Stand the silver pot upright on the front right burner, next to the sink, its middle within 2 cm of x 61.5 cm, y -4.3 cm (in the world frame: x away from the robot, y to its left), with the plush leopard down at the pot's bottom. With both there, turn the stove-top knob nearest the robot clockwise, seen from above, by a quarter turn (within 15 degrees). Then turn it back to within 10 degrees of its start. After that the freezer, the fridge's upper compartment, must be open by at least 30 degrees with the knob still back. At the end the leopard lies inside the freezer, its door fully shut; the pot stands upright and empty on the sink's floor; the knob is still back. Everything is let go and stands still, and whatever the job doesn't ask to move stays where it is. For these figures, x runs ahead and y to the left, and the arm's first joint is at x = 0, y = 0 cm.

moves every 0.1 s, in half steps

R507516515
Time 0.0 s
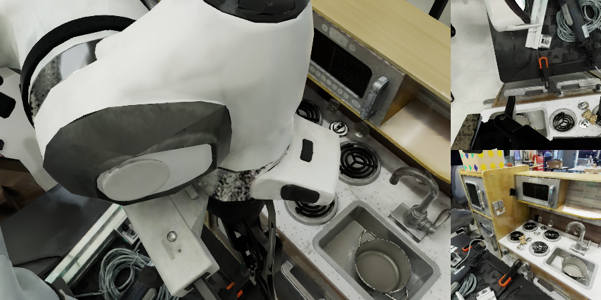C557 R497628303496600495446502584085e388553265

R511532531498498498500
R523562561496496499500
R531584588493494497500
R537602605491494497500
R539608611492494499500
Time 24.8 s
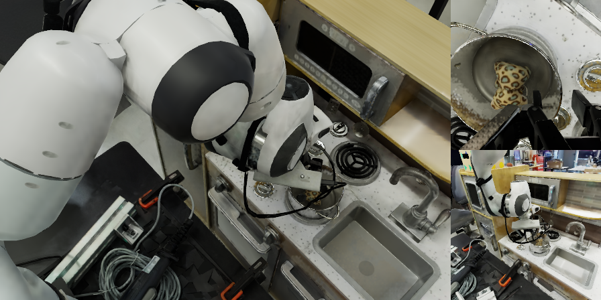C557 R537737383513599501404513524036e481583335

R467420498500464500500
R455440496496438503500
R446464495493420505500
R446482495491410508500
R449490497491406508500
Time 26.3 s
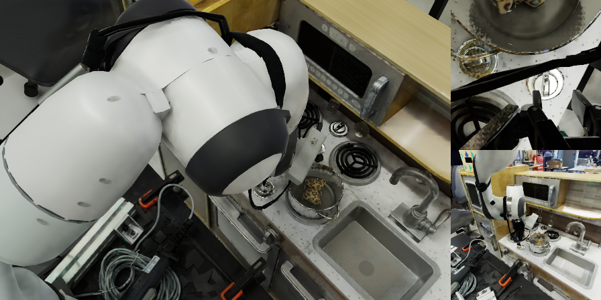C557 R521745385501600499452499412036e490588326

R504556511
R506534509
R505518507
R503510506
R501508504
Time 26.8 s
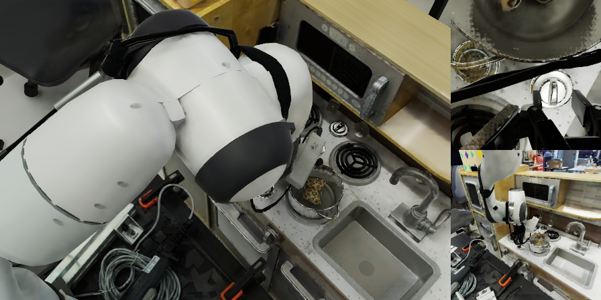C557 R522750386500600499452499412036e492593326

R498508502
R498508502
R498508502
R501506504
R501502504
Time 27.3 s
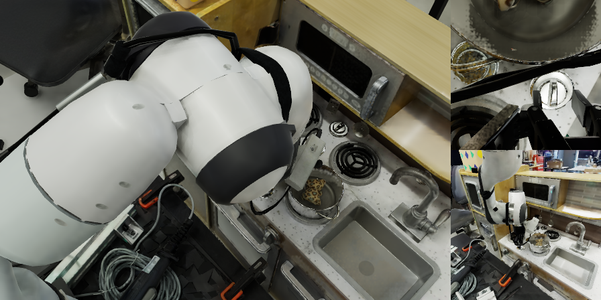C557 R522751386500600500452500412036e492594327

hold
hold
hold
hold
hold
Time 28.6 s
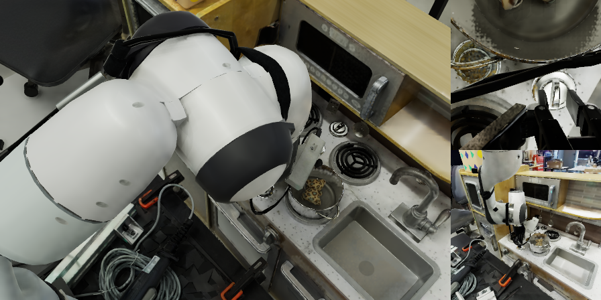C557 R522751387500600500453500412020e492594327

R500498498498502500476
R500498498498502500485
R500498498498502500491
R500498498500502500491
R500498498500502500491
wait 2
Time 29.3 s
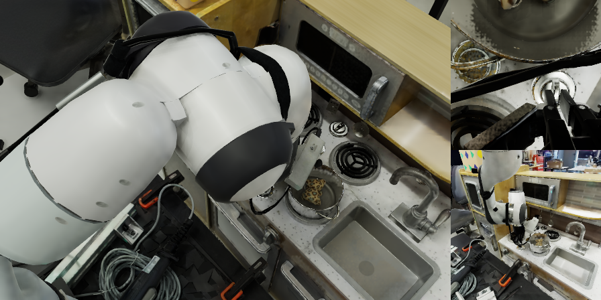C557 R522751387500600500452500412010e492594327

hold
hold
R500498498500522500491
R500498498500542500491
R500498498500568500491
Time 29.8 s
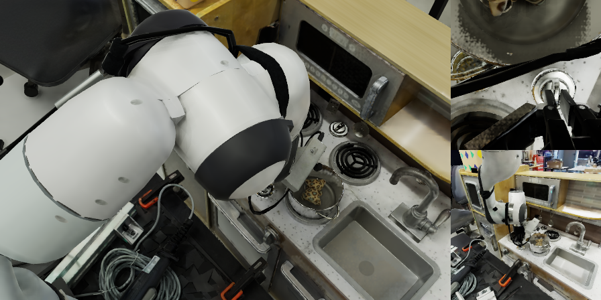C557 R522751387500600500445500417010e492594328

R500498498500586498491
R500498498500602498491
R500498498502612498491
R500498498502618498491
R498498498502622498491
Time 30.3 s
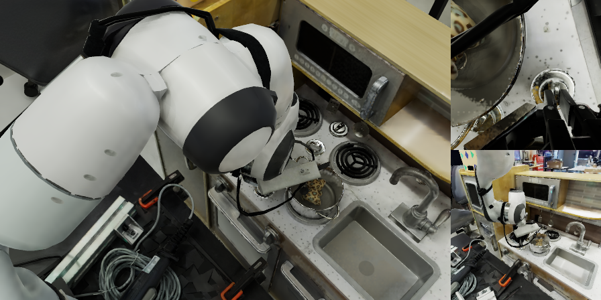C557 R522751387500600499403499475010e487592334

R498498498502618498491
R498498498502612498491
R498498498502596498491
R498498498502584498491
R498498498502554498491
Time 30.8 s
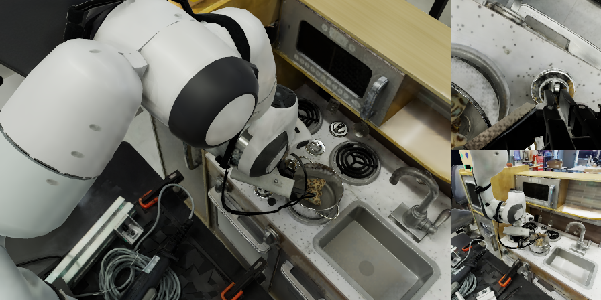C557 R522751387500600499408500539010e482592340

R498498498502530498491
R498498498502514498491
R498498498502506498491
hold
hold
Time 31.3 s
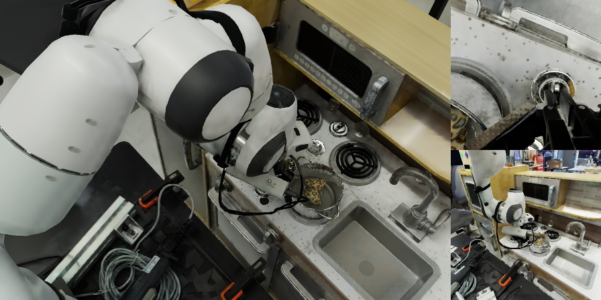C557 R522751387501600498412501548010e481591341

hold
hold
hold
hold
hold
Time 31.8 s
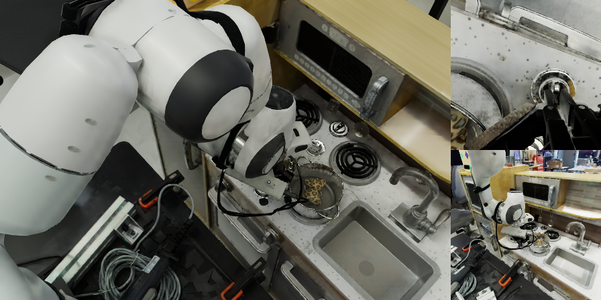C557 R522751387501600499412501548010e481591341

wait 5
R498498498500478502491
R498498498500456502491
R498498498500426502491
R498498498500406502491
R498498498499390504491
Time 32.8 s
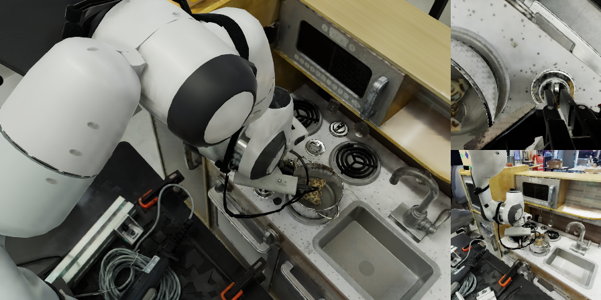C557 R522751387503600499401503515010e482592339

R498498498499378506491
R498498498499372506491
R498498498497368507491
R500498498497374507491
R500498498495380507491
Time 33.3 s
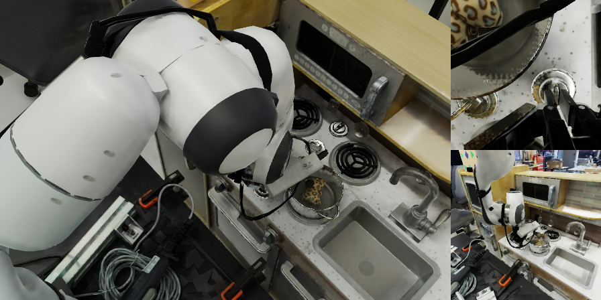C557 R522751387503600501420503440010e488592333

R500498498495396505491
R500498498497408505491
R500498498497438505491
R500500498497464505491
R500500500497482505491
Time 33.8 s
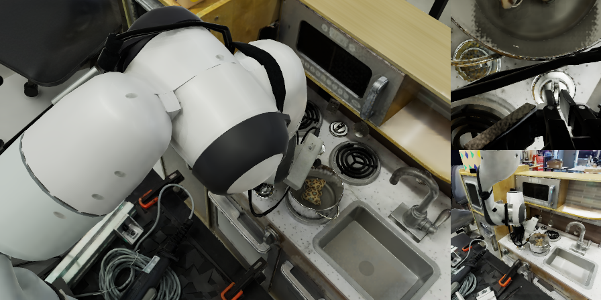C557 R522751387503600500454502411010e491593329

R500500500497490505491
R500500500499494504491
R500500500499496504491
R500500500499496504491
R500500500499496504519
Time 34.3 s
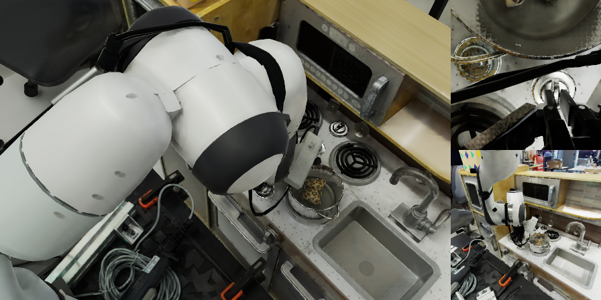C557 R522751387503600500455501411010e491593329

R500500500499496504519
R500500500499496504519
R504500499501498504510
R506504499
R506506499
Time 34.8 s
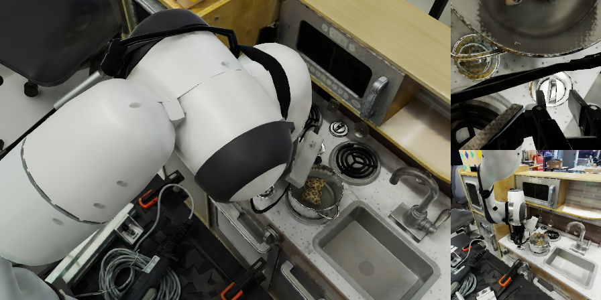C557 R522750386501600499457500410028e492593326

R505508503
R501508506
R499508506
R499508506
R501508504
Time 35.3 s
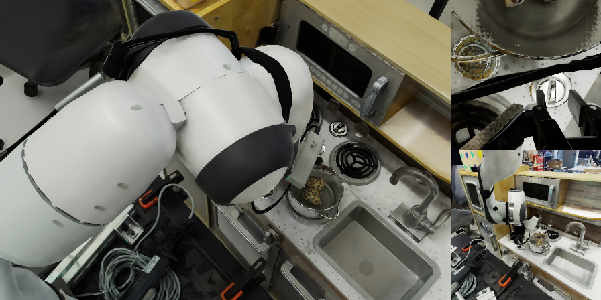C557 R522750386500600500457500410028e492593326

R503508504
R503484504500504500500
R503458504500508500500
R496414503500518500500
R490374500500528500500
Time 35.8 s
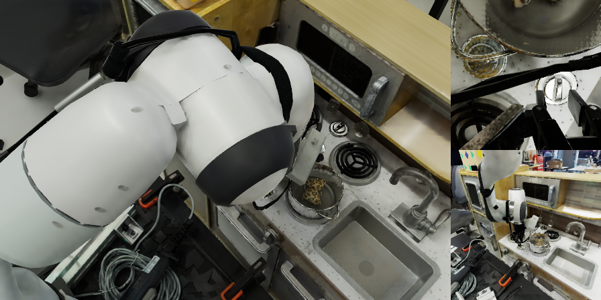C557 R523747389500600501454501411028e492591325

R467350498498544500500
R444340493498556500500
R419346492496566501506
R403354490496574501506
R399362489496578501508
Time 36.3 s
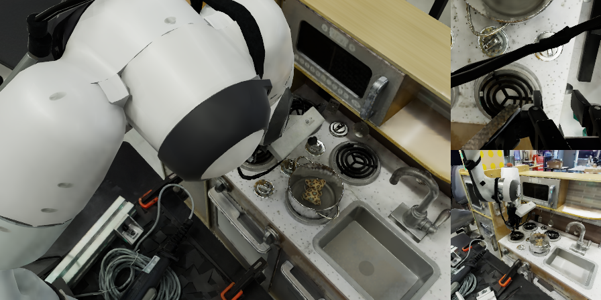C557 R515723394499600503427501432034e482573322

R399364489496580499500
R401366491498582498505
R403366490498582498500
R408370494502582498505
R412374495505580495500
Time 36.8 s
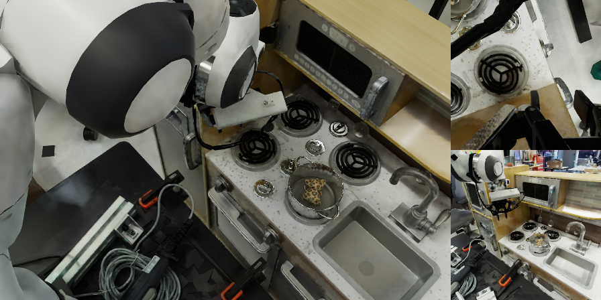C557 R498702399499600504404500473041e465557320

R416380498511580492500
R419386500517578491500
R420392508522578488500
R425396513528578485500
R425398515532578484505
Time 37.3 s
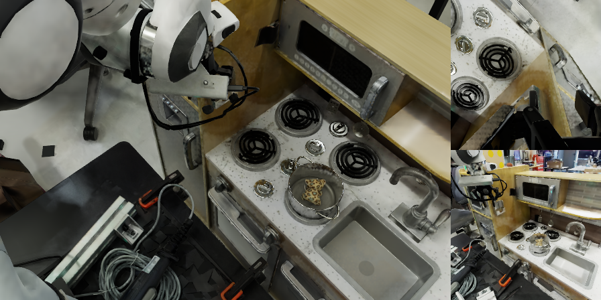C557 R485686405506599513401504513043e448547315

R428400517534576484505
R432400516534576484506
R434402516534576484500
R438408517534572486500
R441414520534570486500
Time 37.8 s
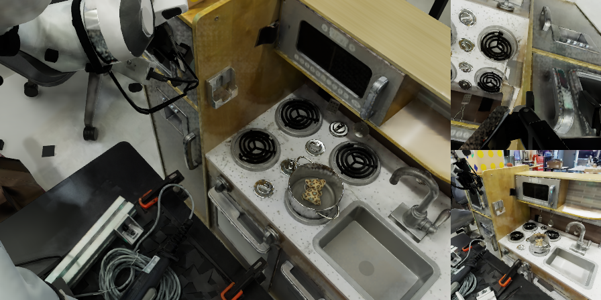C557 R470669414524594526419505558049e432542308

R467452520529556489500
R495488517521544490500
R527524516511530494500
R544548521508520499500
R538550522505512503500
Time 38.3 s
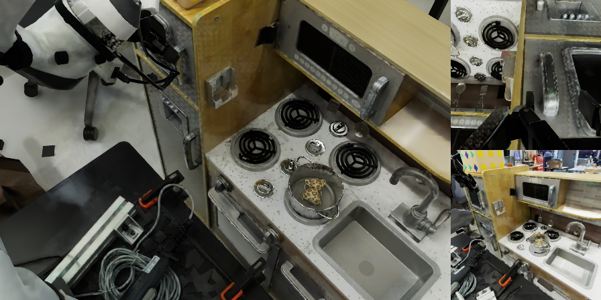C557 R469668417536588530432503573049e431542308

R526546522503510506500
R513530516501508506500
R504514511503506504500
R503504506
hold
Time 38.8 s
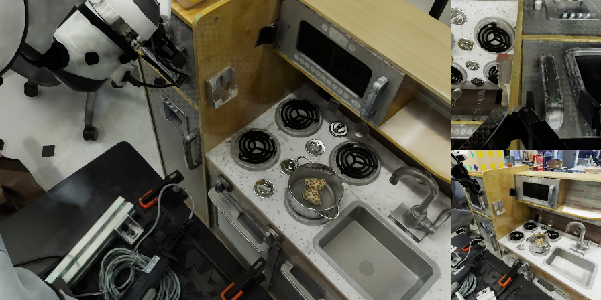C557 R471673420534589529433501574049e439544313

R502498498
R501498496
R501498496
R501498496
R501498496
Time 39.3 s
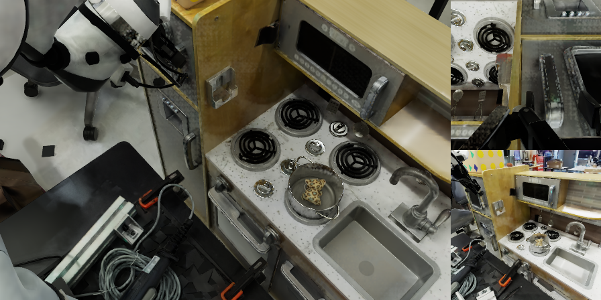C557 R471672420534589530434500575049e439544313

R501498496
R501498496
R501498496
hold
hold
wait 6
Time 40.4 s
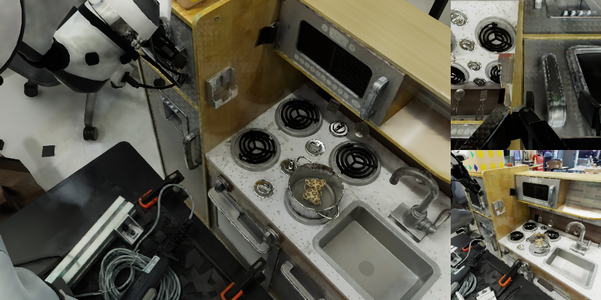C557 R472672420535589529435501576049e439544312

hold
hold
hold
hold
R498502502500500500460
R498502502500500500460
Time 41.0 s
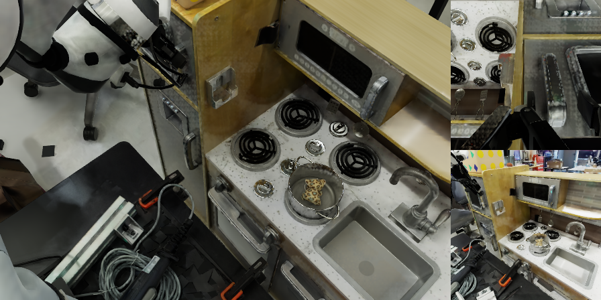C557 R472672420535589529435501576048e439544312

R498502502500500500460
R500502502500500500462
R500502502500500500471
R500502502500500500480
R500502502500500500481
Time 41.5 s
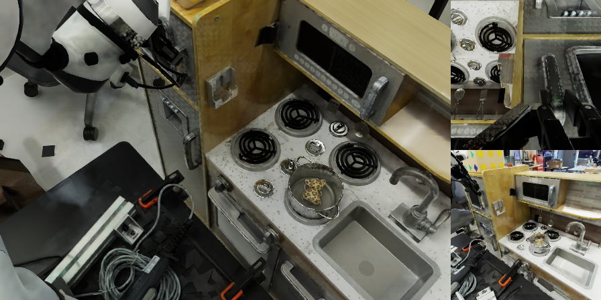C557 R472672420535589529434501575020e439544312

R500502502500500500481
R500502502500500500481
hold
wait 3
R489502496500496500490
R478502490500492500490
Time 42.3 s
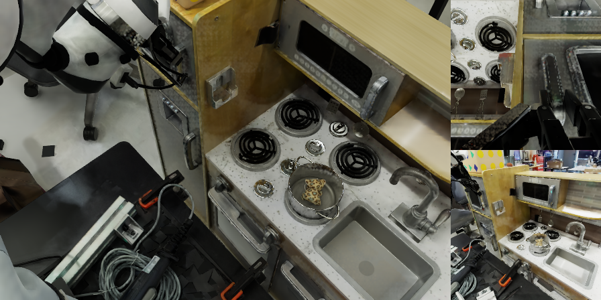C557 R472672420536589530434501575020e438544312

R456502479502482498490
R432502469504474497490
R408502461504468497490
R394502460506464499490
R395500465504466499490
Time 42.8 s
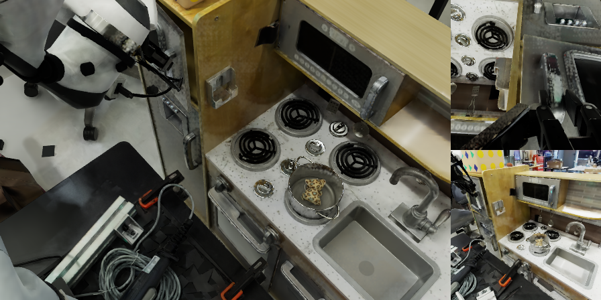C557 R467672416535587534428503569021e435543310

R400500473504470501490
R420500483503476504490
R436500493503482504490
R449500499503484504521
R456500502503486504521
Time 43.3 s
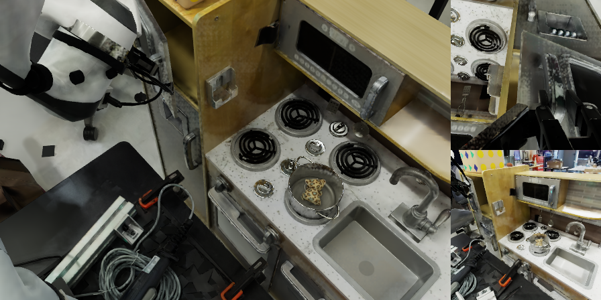C557 R459672413533586538422503562025e430542307

R458500501503486504521
R467498500501492504514
R484498499500496502506
R498496498
R500496500
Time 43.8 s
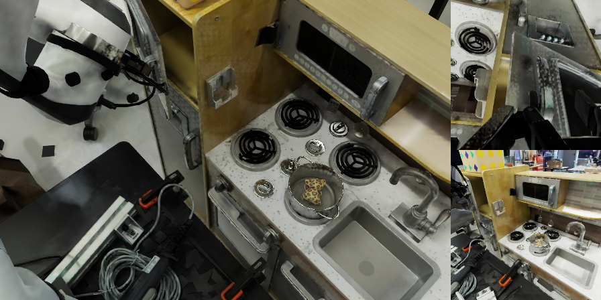C557 R454673413530587540419501558043e429541307

R502496500
R504496501
R504496501
R506496501
R506496501
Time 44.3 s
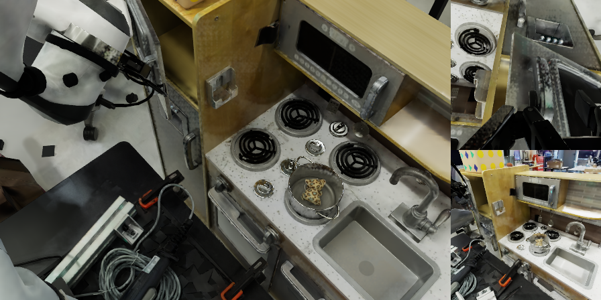C557 R453673413529587540419501559043e429541307

R506480501503498493500
R506466501506496487500
R506434499511496480500
R507406495514498473500
R516382485522512486491
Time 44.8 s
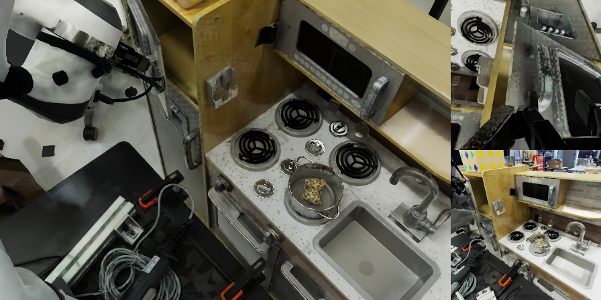C557 R454668413533584543418503557043e424541304

R520370474526526500491
R527374459527536514486
R532382450524538520493
R535420468504532524485
R538458487482526525490
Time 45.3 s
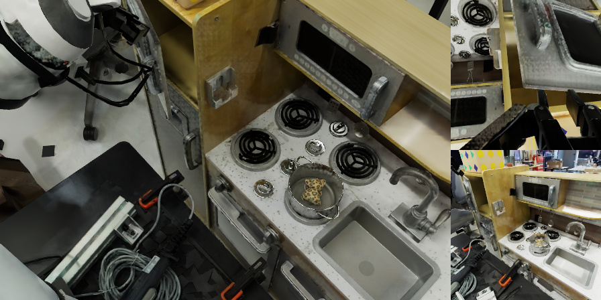C557 R460642411536579549432487572021e413541283

R541498513460520527482
R543520539446514528490
R544544553444508526485
R541562560448506525493
R531592547459504519494
